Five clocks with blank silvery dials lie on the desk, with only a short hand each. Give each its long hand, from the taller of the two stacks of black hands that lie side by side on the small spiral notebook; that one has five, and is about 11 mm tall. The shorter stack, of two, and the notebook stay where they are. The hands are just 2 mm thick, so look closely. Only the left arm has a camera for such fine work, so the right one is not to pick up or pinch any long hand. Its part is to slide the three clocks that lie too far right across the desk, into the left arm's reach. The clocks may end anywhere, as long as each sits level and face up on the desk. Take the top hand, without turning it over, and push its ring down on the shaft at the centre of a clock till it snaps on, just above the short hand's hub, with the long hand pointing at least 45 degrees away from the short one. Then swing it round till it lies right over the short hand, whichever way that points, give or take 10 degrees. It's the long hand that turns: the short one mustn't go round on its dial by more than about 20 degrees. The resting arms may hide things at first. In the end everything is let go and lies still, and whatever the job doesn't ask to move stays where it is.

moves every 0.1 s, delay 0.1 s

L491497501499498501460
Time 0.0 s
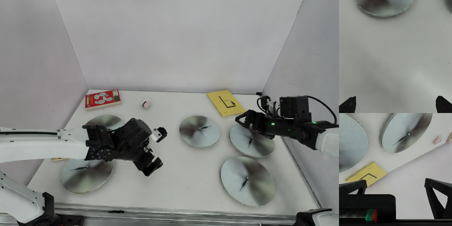C543 R574629370458561568415447495096 L483644342544580542562507422096

L483494503498495502460
L466497505495490504460
L453497509494486505462
L435501513492480506468
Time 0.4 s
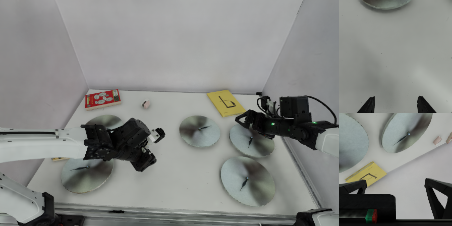C543 R574629370458561568415447495096 L477644342539583541565507425036

L423508513489477508484
L415515511486475508500
L413517510484474508500
L414520508483474507500
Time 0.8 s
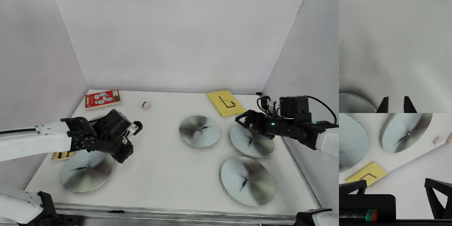C543 R574629370458561568415447495096 L453647349521589540582506443020

L416521506483475506500
L417520505482477505500
L419517504482478504500
L421515505482480502500
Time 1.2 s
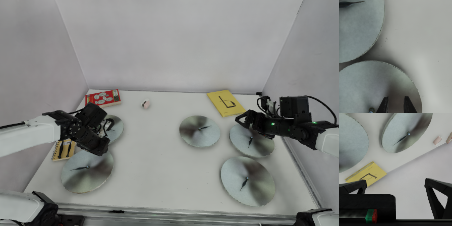C543 R574629370458561568415447495096 L425653353505595530596504472020

L423515505481481501500
L425512508482482500500
L427507513485482498500
L435505513487485497500
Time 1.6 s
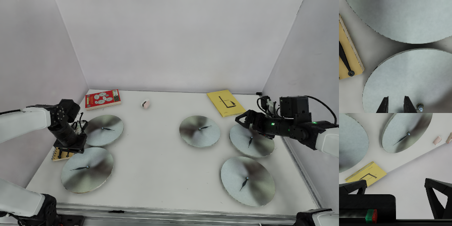C543 R574629370458561568415447495096 L400659355497599511600503498020

L442506511488487497500
L458507507491491497500
L469509505493494497500
L482512502496497497500
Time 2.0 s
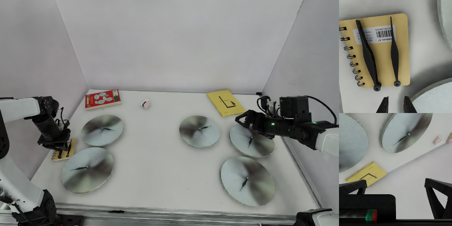C543 R574629370458561568415447495096 L383663358498600500599502513020

L489514503498499498500
L495508503
L497504504
L498501502
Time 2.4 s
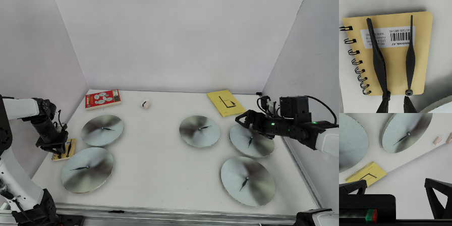C543 R574629370458561568415447495096 L381667358499600497599501515020

hold
hold
hold
hold
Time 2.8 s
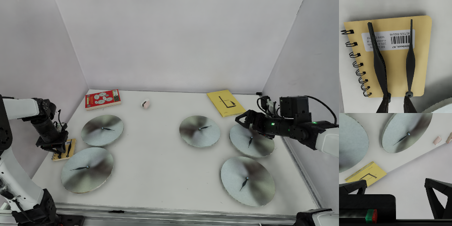C543 R574629370458561568415447495096 L381667359499600498599501514020

hold
hold
hold
hold
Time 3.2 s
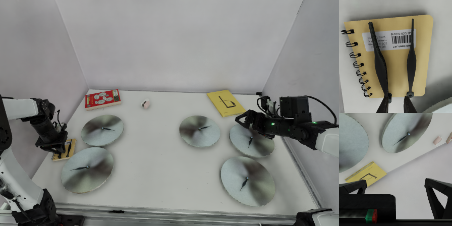C543 R574629370458561568415447495096 L381667358500600498599500514020

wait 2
L498499498
L496499496
L495499495
L495499494
L495499492499500500500
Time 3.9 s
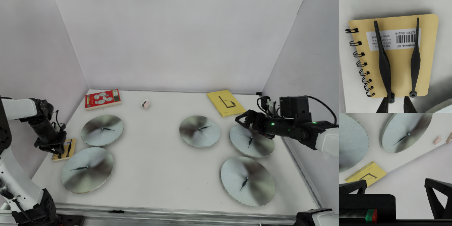C543 R574629370458561568415447495096 L379667358500600498599500515020

L496498492
L498498494
L500498495
L502498495
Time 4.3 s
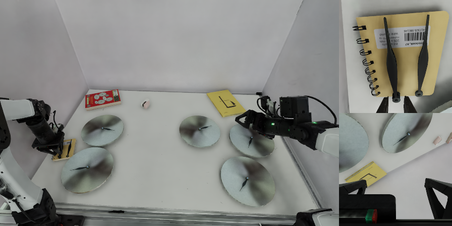C543 R574629370458561568415447495096 L378667357500600498599500515020

L502498496
L502498496
L501498497
L501497498
L500497499
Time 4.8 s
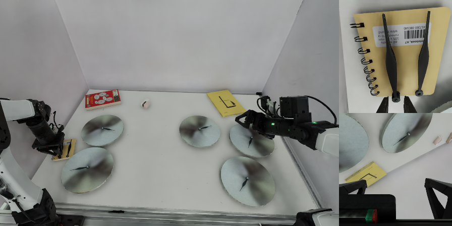C543 R574629370458561568415447495096 L378667356501600497599500515020

L500497500
L500498500
hold
hold
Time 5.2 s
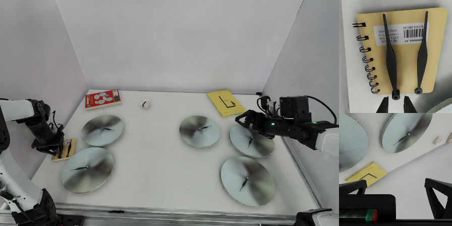C543 R574629370458561568415447495096 L378667356500600498599500515020

hold
L501503498
L502508494500499500500
L502510492
L501507496
L498502504503499501500
L497500508504499502500
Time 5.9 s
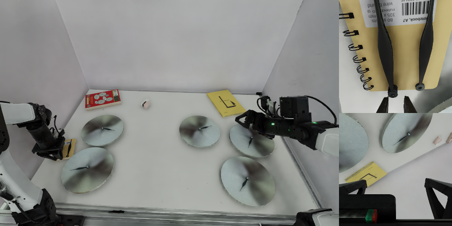C543 R574629370458561568415447495096 L380669352502600494599499515020

L497500507504499501500
L497500506503499501500
L498500505
L498500504
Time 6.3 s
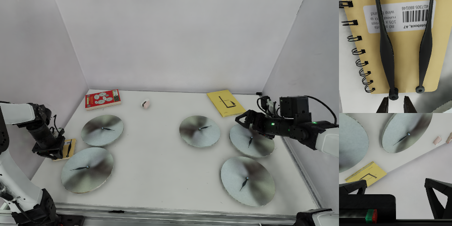C543 R574629370458561568415447495096 L379669353501600497599500515020

L499500502
hold
hold
hold
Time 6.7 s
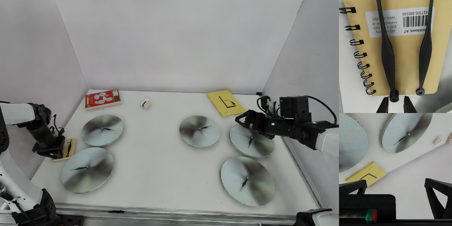C543 R574629370458561568415447495096 L379669354500600497599500515020

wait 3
L500500500500500500481
L500500500500500500481
L500500500500500500491
L500500500500500500493
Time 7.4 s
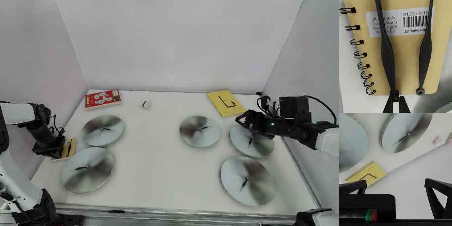C543 R574629370458561568415447495096 L379669354500600498599500515009

L500500500500500500493
L500500500500500500493
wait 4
L500493500
L500486500
L504470499501498500493
L507456499502497500493
L526460493503488500493
L545471485501481499493
L568491474499472497493
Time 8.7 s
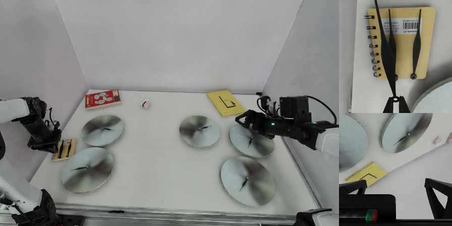C543 R574629370458561568415447495096 L382657355498600505597501523009

L580506466497465496493
L575512465497461496493
L566511471498460497493
L547510480499464498493
